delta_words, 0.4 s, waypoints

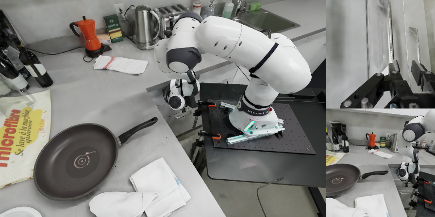R 143 921 804, 23 75 62, 32 54 -78, 26. Camera 1100, 0 77 64, 100 0 0

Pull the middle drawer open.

R left 2 up 1 away 7 tipaway 1 open 1
